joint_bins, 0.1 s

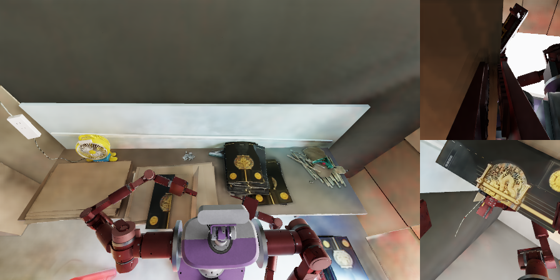R joints 62 -102 -70 -119 88 91 62, 243 -107 167, 39 92 -2, -82 33 -46, 92. L joints 40 41 -28 -110 -134 57 -20, 298 118 200, -30 -92 -26, -1 -26 96, 6. Camera -93 57 1224, 63 -4 -78, -2 -100 3

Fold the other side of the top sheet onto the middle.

128 128 128 128 128 128 128 255 132 129 124 130 127 130 130 0
